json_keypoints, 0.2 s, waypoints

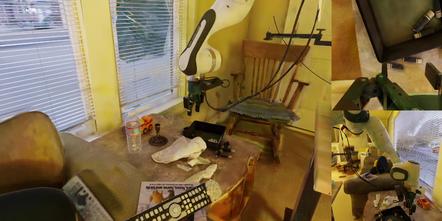R 626 -73 114, 2 1 -100, 17 98 1, 60. Camera 203 788 544, 52 -75 -40, -83 -56 -1
{"arm": {"points": [624.3, -74.4, 234.0, 619.5, -112.6, 113.5, 633.5, -33.8, 114.6]}}

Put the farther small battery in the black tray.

{"arm": {"points": [663.5, -89.1, 209.6, 650.9, -126.5, 89.5, 676.0, -50.8, 89.8]}}
